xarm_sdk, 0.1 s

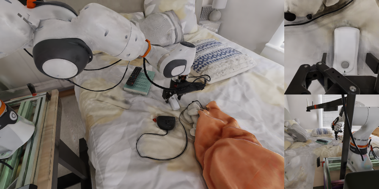R 756 -2 9, -2 -1 -100, -100 3 2, 80. Camera 398 -432 590, 25 66 -71, 93 -36 -1
arm.set_servo_cartesian([755.9, -2.0, 8.6, 178.6, -0.3, -91.5])
arm.set_gripper_position(765)

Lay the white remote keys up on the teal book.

arm.set_servo_cartesian([759.3, -4.1, 6.6, 179.5, -1.2, -92.0])
arm.set_gripper_position(764)
